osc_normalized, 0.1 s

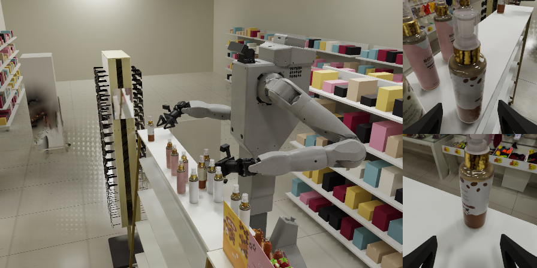R 461 -424 81, 81 43 -39, 47 -89 -2, 64. L 373 258 89, 47 -83 -28, -87 -49 -1, 56. Camera 959 1704 822, -32 -88 -34, -94 34 0

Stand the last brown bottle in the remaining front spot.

[0.019, 0.000, -0.002, 0.000, 0.000, 0.000, -0.44, -0.040, 0.080, 0.017, 0.000, 0.000, 0.000, -0.27]
